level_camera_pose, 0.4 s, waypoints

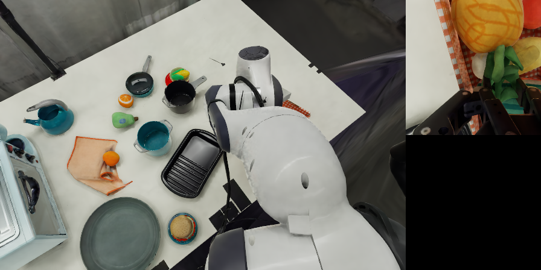R 179 768 325, 17 97 -19, 65 -25 -72, 31. Camera 858, 1 92 38, 100 -1 0
R545692331517597481565475428031

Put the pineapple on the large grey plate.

R544667328518597481565474429000
